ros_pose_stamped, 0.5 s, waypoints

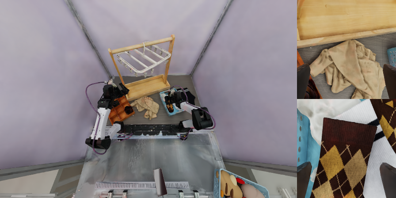R 309 -206 59, 68 31 -66, 39 -92 -4, 85. L 272 245 298, 86 -18 -49, 9 -88 48, 88. Camera -188 4 950, 50 2 -86, -1 -100 -3
right_pose: {position: {x: 0.3086, y: -0.2062, z: 0.0593}, orientation: {x: -0.895, y: -0.172, z: -0.399, w: 0.099}}
right_gripper: {position: 0.0849}
left_pose: {position: {x: 0.2725, y: 0.2448, z: 0.2977}, orientation: {x: 0.847, y: 0.160, z: 0.469, w: 0.192}}
left_gripper: {position: 0.0880}

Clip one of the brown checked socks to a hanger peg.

right_pose: {position: {x: 0.3219, y: -0.2011, z: 0.0442}, orientation: {x: -0.905, y: -0.115, z: -0.398, w: 0.092}}
right_gripper: {position: 0.0806}
left_pose: {position: {x: 0.2725, y: 0.2448, z: 0.2977}, orientation: {x: 0.847, y: 0.159, z: 0.469, w: 0.192}}
